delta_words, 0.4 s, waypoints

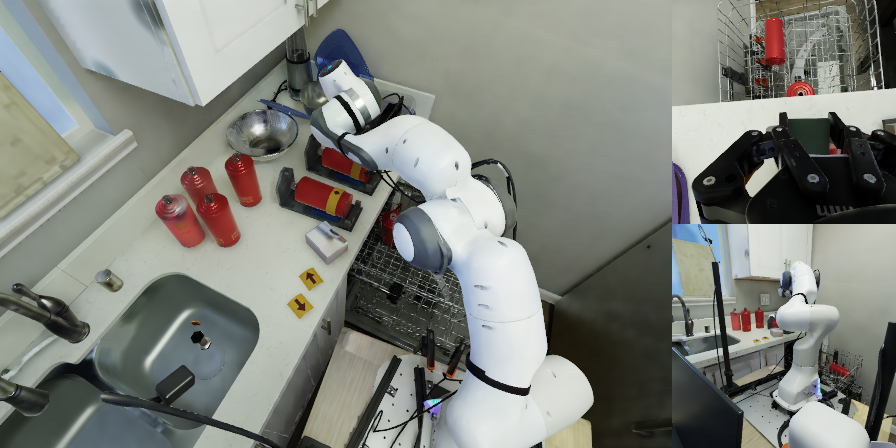R 140 759 757, 45 89 -3, -49 21 -84, 45. Camera 878, 0 83 56, 100 0 0

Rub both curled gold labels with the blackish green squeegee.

R left 5 up 57 near 12 tipaway 1 cw 1 tipleft 1 close 15
